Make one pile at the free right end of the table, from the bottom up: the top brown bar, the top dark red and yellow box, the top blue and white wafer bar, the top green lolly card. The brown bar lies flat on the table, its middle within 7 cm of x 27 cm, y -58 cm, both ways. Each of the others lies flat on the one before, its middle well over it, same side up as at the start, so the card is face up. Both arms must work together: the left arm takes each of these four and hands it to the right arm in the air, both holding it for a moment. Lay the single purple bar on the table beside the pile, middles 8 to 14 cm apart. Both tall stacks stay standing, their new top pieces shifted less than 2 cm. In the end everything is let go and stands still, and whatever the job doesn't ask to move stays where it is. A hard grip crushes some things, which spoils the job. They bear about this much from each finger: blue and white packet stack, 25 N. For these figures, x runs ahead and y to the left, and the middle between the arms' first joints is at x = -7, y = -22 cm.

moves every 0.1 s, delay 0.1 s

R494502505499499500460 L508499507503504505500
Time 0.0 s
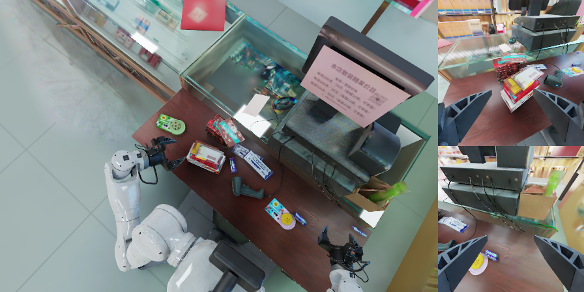C572 R614763245529558576593500464090e582688127 L455764328570558540551499414090e419746228

R487503510497497501460 L517498514507508510500
R475505517495494501469 L531495525513516518500e468485532
R470505523494493501488 L539495532516521524500e458476548
R464506528494492502500 L540497529518528528500
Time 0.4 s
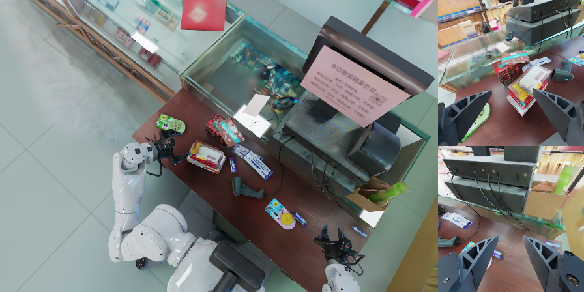C572 R607766249525562574595499469047e587689131 L463763336564566539536518409090e413742237

R463507530493492501500 L539496528520532529500
R461508530493491501500 L535497526520534527500
R460507530493490501500 L531497523519535526500e482453567
R461507529493491501500 L526499521517536525500e488447564
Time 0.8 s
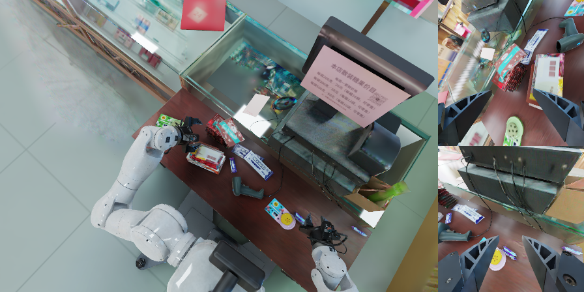C572 R593769260516570569598499479045e598691145 L478763347552579533480548414090e402729262

R462506529493491501500 L523500519516537525500
R463507529493491501500 L520500518515538523500
R463507530493491501500 L519499516514536520500
R477504519496494501500 L508495514509521513500
